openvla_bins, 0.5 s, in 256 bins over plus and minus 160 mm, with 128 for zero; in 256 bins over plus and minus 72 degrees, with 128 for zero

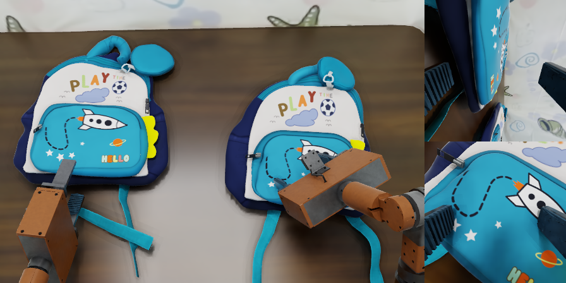R 168 58 923, -26 -13 96, 86 -48 17, 88. L -252 77 887, 11 -71 69, 4 -69 -72, 88. Camera 957, 0 -37 -93

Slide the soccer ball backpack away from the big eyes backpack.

136 128 128 128 126 124 255 128 128 128 128 128 128 255
